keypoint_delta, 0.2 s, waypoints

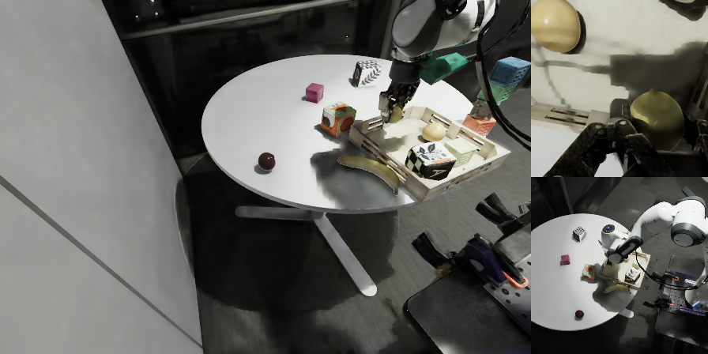R 331 427 644, 0 100 0, -83 0 -56, 49. Camera 521, -5 71 70, 100 7 0

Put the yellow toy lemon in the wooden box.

R513500502468499477533499521
